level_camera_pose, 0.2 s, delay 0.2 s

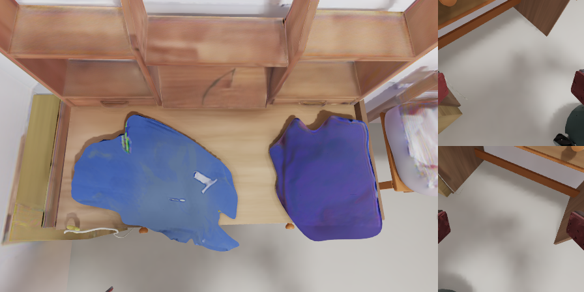R 237 805 -297, -32 69 65, 88 -4 48, 86. L -250 804 -255, 51 71 49, 76 -10 -64, 86. Base. Camera 788, 3 97 24, 100 -3 0
R559701176468569565588496548086 L438701186551571549576490436086 B500500500

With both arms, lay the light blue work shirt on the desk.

R536683181469558575592497540086 L441682200564561548563494423086
